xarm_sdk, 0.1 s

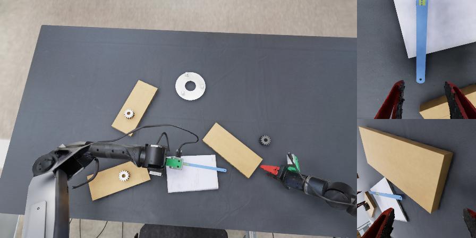R 293 -335 63, 30 62 -72, -42 -60 -68, 68. L 340 79 54, 0 2 -100, -98 18 0, 40. Camera 310 -7 872, 24 1 -97, -1 -100 -1
right.set_servo_cartesian([292.7, -335.4, 62.9, -136.7, 4.7, -30.6])
right.set_gripper_position(598)
left.set_servo_cartesian([339.8, 78.9, 54.4, 179.8, 1.0, -100.2])
left.set_gripper_position(349)

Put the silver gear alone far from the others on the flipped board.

right.set_servo_cartesian([309.1, -336.0, 64.0, -138.9, 1.6, -27.4])
right.set_gripper_position(618)
left.set_servo_cartesian([339.8, 78.7, 54.4, 179.8, 1.0, -100.3])
